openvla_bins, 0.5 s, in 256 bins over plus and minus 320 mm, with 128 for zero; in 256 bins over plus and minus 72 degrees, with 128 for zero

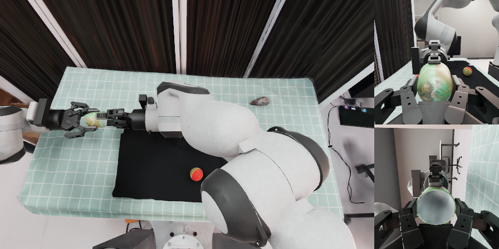R -299 -17 779, -100 1 -1, 0 36 93, 57. L -331 -17 777, 100 -1 1, 1 93 -36, 53. Camera 864, 1 -36 -93

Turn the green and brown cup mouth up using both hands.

128 128 127 128 128 128 50 116 128 128 128 127 128 235
